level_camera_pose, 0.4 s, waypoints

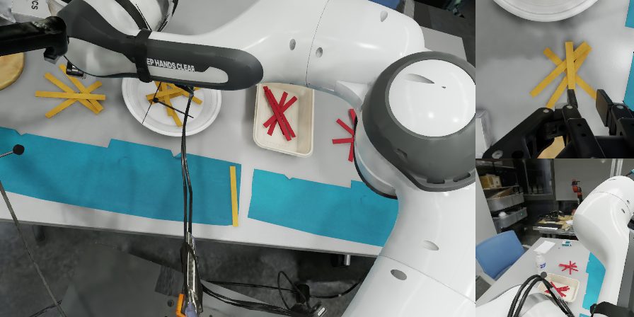R -70 726 466, 0 100 3, 0 3 -100, 27. Camera 865, 29 88 38, 95 -31 0
R482681367500600503500503400027

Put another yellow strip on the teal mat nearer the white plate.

R474684372500600500508500400026
